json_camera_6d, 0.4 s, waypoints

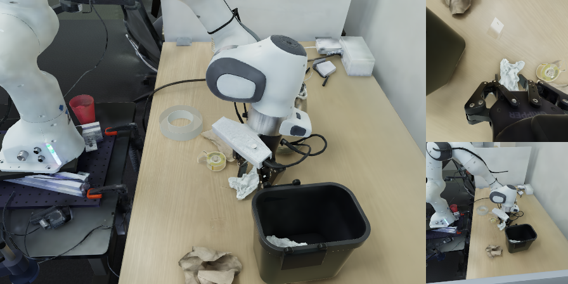R 89 95 819, -14 78 60, -63 -54 55, 60. Camera 656, 0 -72 -69
{"arm": {"position": [0.089, 0.095, 0.819], "rotation": [-0.761, 0.306, -0.572, -0.634, -0.539, 0.554], "gripper": 0.060}}

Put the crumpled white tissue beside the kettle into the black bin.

{"arm": {"position": [0.089, 0.095, 0.819], "rotation": [-0.761, 0.307, -0.572, -0.634, -0.539, 0.554], "gripper": 0.013}}
